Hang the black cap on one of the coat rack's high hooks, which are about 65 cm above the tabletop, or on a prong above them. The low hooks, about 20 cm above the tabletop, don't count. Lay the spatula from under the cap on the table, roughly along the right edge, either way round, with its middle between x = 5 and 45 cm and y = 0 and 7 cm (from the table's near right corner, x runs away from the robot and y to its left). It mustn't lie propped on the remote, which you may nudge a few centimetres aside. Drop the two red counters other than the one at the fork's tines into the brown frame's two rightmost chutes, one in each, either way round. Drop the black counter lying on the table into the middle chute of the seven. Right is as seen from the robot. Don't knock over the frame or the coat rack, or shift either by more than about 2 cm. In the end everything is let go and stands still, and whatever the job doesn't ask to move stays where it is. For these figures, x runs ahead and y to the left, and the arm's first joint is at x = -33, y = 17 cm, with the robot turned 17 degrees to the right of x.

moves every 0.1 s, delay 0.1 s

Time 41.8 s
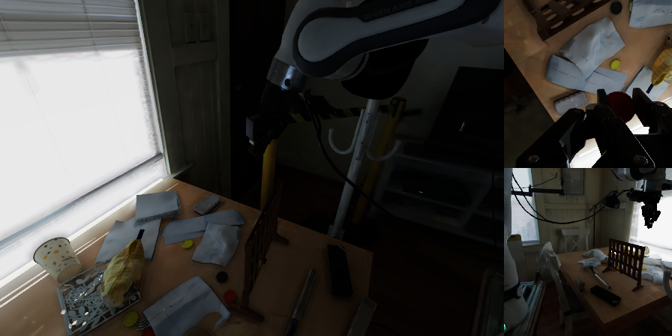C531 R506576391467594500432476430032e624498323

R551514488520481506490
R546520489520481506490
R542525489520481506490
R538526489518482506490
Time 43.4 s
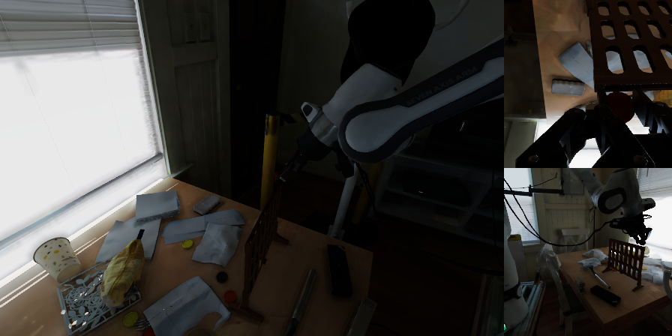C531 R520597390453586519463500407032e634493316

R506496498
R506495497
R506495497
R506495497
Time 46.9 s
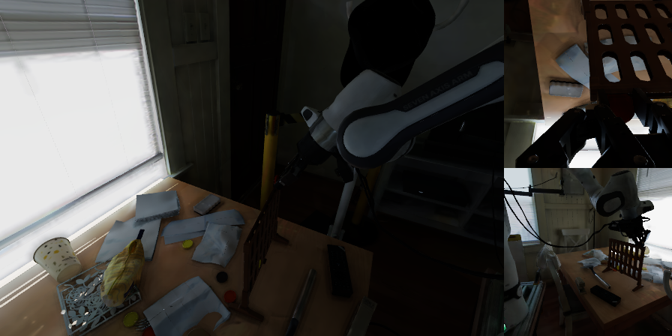C531 R520599388452586519463500407032e634493316

R500501501500500500517
R500500501500500500517
R500500501500500500517
R501500501500500500510
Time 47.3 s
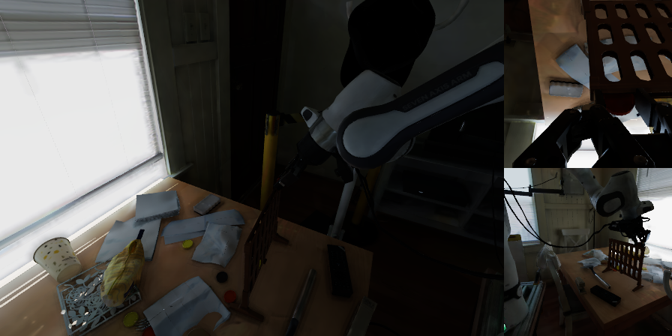C531 R520599388452586519463500407047e634493316

R512485495501498499500
R523470490502496497500
R523465486505491492500
R521462483506487487500
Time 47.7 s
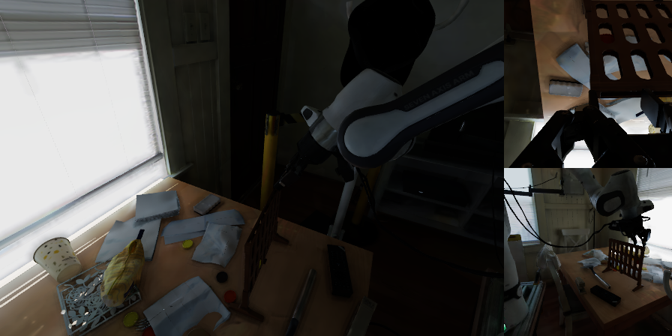C531 R521596388453586519467503406049e635492315

R515465481507486483500
R508469483508485481500
R498476486509485481500
R491481490509486481500
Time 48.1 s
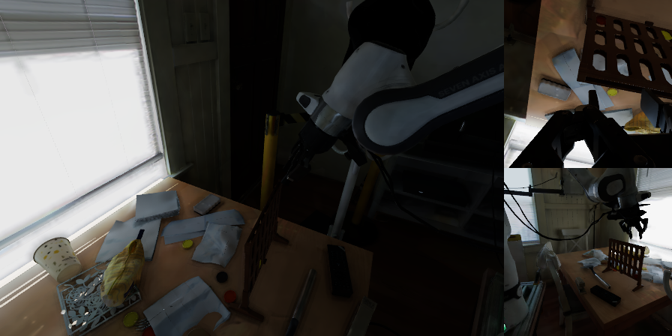C531 R522588382465592518488514402049e639491312

R481488493510486480500
R472494495510486480500
R462500496510486480500
R457504497510487481500
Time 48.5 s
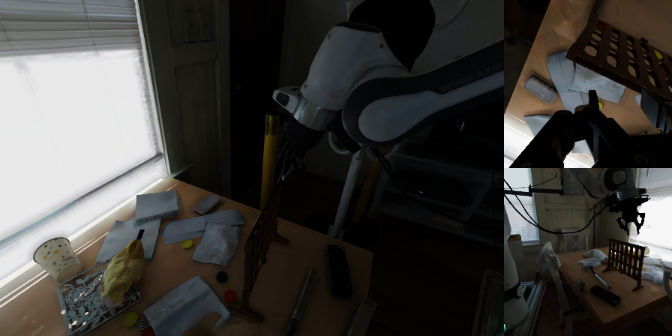C531 R515587377478595521509523403049e633493314

R465503502508491485500
R464504503509491485500
R464503503510490484500
R471499504509491487500
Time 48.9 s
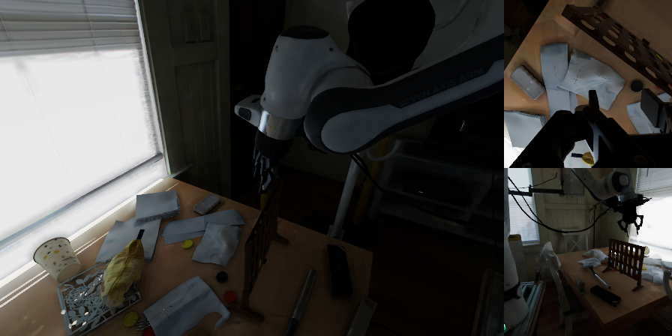C531 R504591374490596525526527407049e620498319

R468501501509490486500
R467503500510488485500
R475500503510491487500
R472504499510490486500
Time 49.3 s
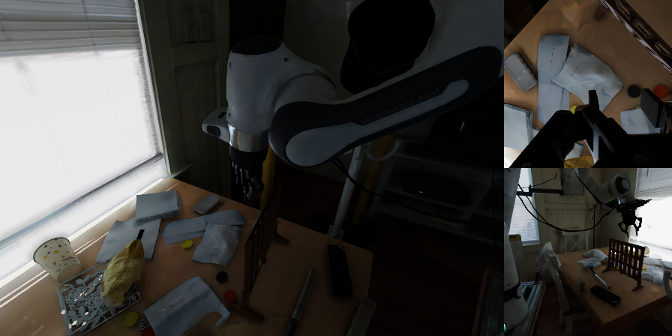C531 R494595370498596529541528413049e609505321

R471506498511489485500
R477502501510491488500
R474505498511490487500
R474508496512489485500
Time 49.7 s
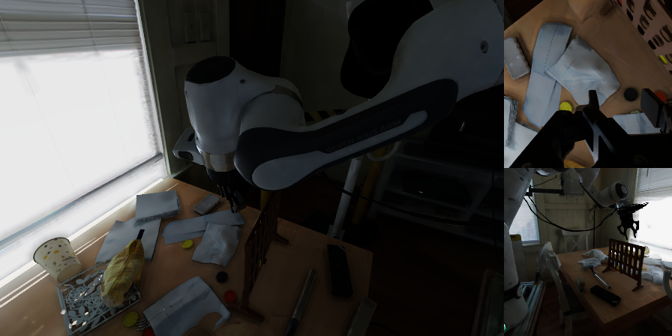C531 R486601366506593535555526421049e598514321

R479503499511491488500
R478509497511490487500
R479513497512488486500
R484506502511492489500
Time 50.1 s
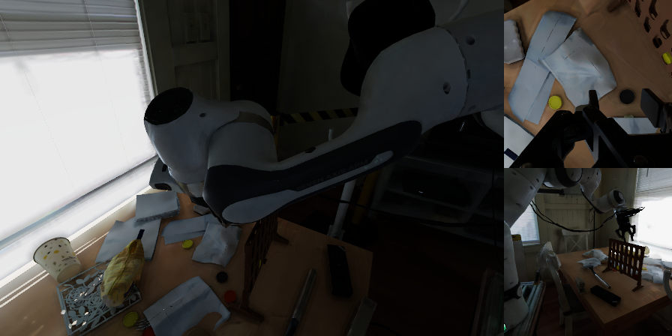C531 R480608362513590542569522431049e589523319

R486511501512490488500
R488515501513489486500
R491506505512491489500
R493512504512491489500
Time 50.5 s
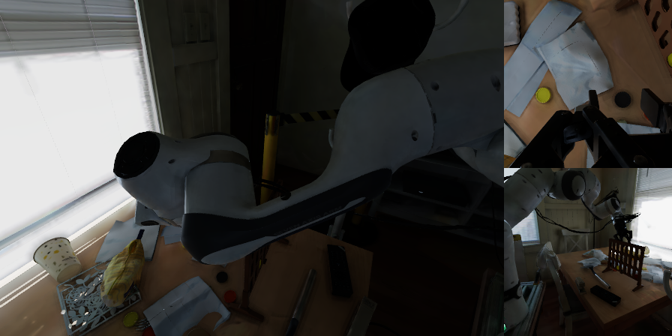C531 R477617358518585549580516442049e582533316

R496515505513489488500
R498509507512491490500
R501513506513490489500
R503516506514489488500
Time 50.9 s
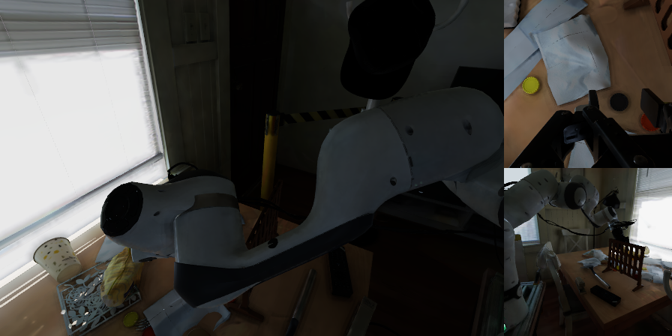C531 R476628356521580556588509453049e578542313

R503511506513490489500
R504515507513491490500
R504516508512492491500
R503514510512492492500
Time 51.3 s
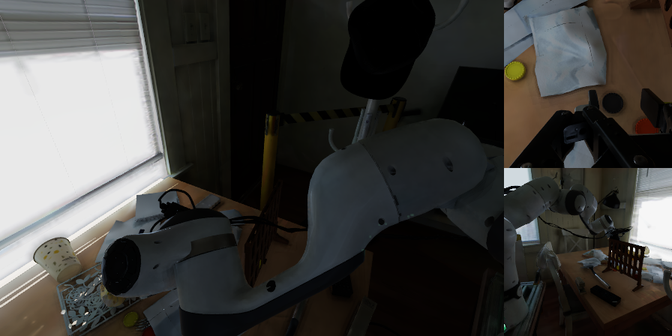C531 R478639354524574563593501464049e575548310

R502511512510495495500
R501507514509497498500
R498502515508498501500
R496497515507499502500
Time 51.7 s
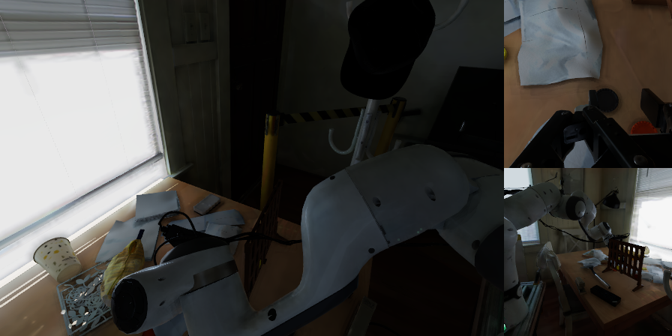C531 R481649355526570566595495468049e574553309

R495494514507499503500
R495492513506499503500
R495492512506500504500
R495492512506500504500
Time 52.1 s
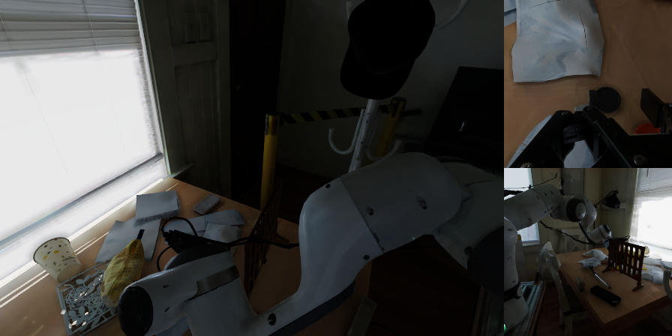C531 R482653355526570567595495469049e573555309

R495492513506500504500
R496492513507500504500
R496490513507500504500
R495487512507500504500
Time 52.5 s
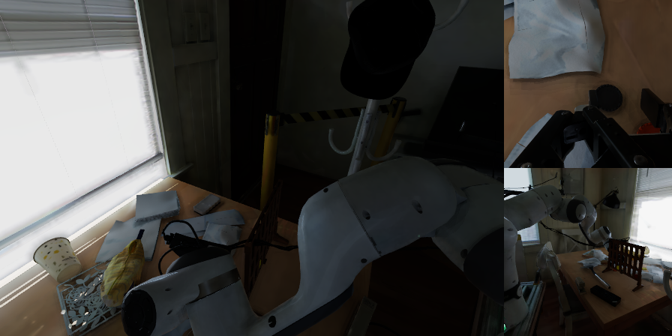C531 R482655356526570567595494470049e573556309

R495485511506501505500
R494483511506501505500
R494482511506501505500
R495482511506501505500
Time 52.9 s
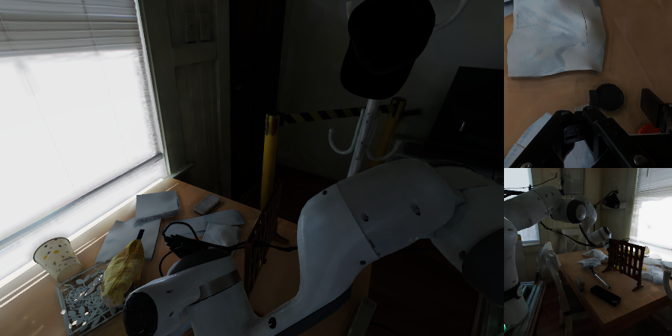C531 R482655357525569568595495470049e573556309

R496484509505501504500
R498487504504501503500
R500491501
R502495499
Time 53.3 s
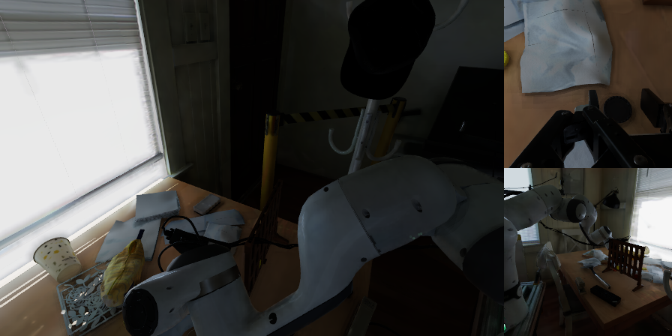C531 R480652359523567570595500469049e573555309

R503499498
R504500499
R503501500
hold
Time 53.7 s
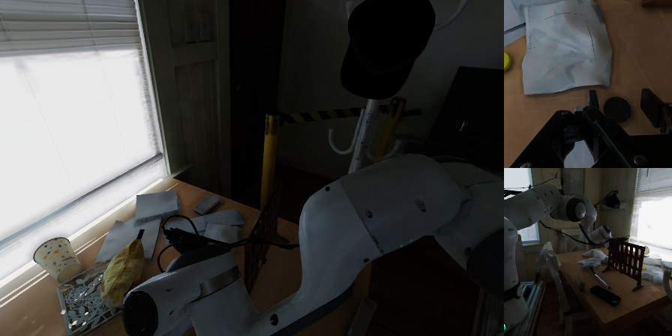C531 R481651359523567571595500469049e573554309

hold
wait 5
R501507501
R503513502
R503517503
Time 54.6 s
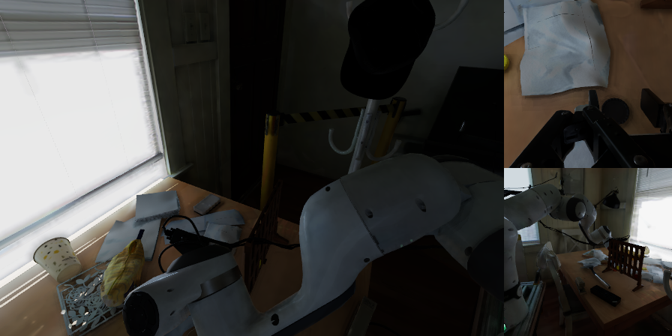C531 R482652359524566571595500469049e573554309

R502519504
R500517504
R498516503
R497516502
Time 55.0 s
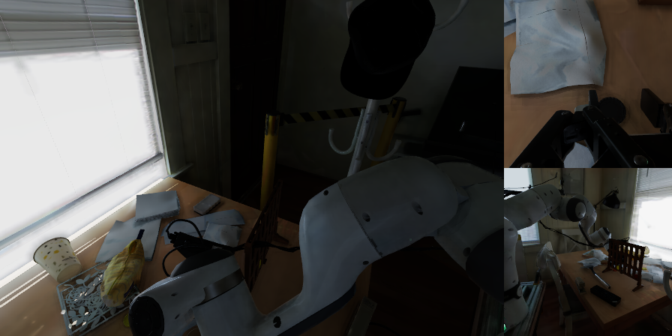C531 R483655359524566571595499468049e573555309

R496515502
R495515502
R495514502
R494514502
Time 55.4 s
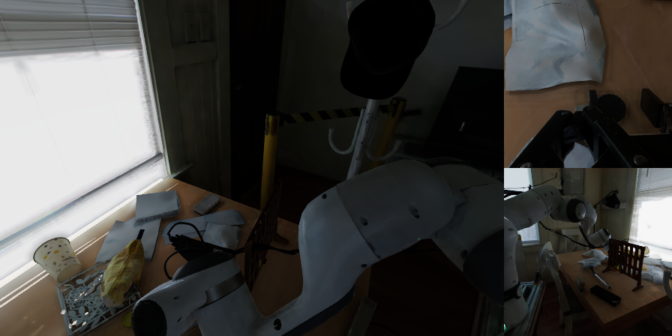C531 R484657359524566571595499469049e573556309

R494513503
R493512503
R493510503
R493509502
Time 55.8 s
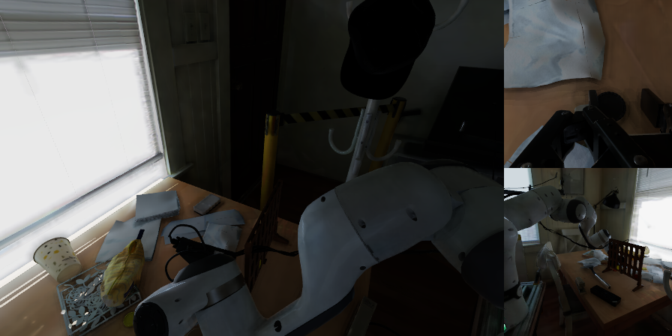C531 R484658359524566571595499469049e573556309

R493508502
R492508502
R492508502
R493508502
R495507502
R497504502
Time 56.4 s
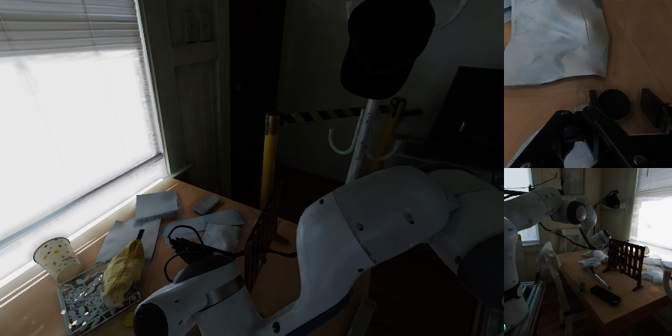C531 R483660360523566571595500469049e573558309

R499503500
R501503499
R502503499
R502503499
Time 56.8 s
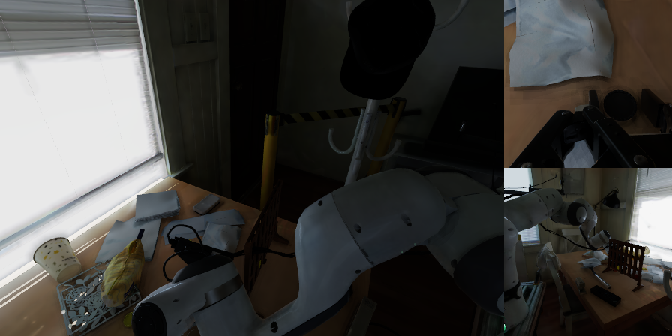C531 R482660360523566571595501469049e573559309

R502503499
R502503499
R502503499
R502503499
R502503499
R502503499
R502503499499500499460
R502503499499500499460
R502503499499500499460
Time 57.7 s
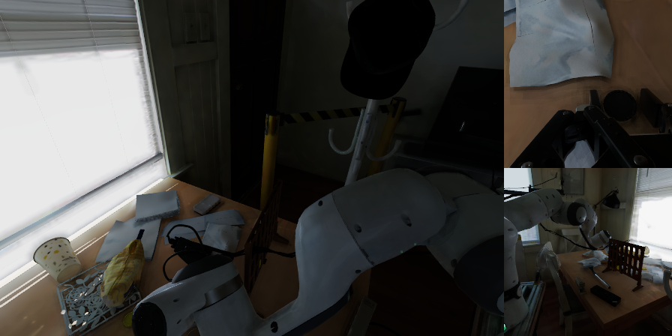C531 R482659360523566571595501469037e573559309

R502504498498500499464
R501504498498500499469
R501504498498500499469
R501497498498500499469
